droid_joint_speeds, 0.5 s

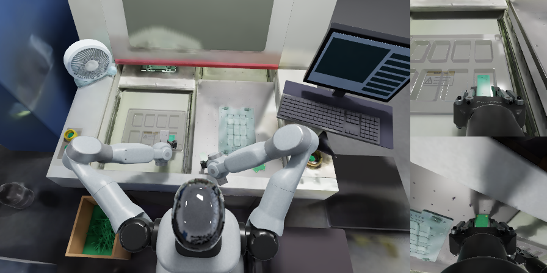R joints -115 -72 71 126 -30 -5 -39, 413 -9 70, 45 21 -87, -44 90 0, 33. L joints 132 47 -71 -111 -134 -7 -45, 550 194 18, 61 0 -79, -1 -100 -1, 38. Camera -104 -18 1301, 47 1 -88, 4 -100 1

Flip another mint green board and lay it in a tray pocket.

[0.18, 0.09, 0.08, 0.05, 0.10, 0.15, -0.01, 1.00, -0.22, -0.09, -0.04, -0.14, -0.10, 0.14, -0.08, 0.63]
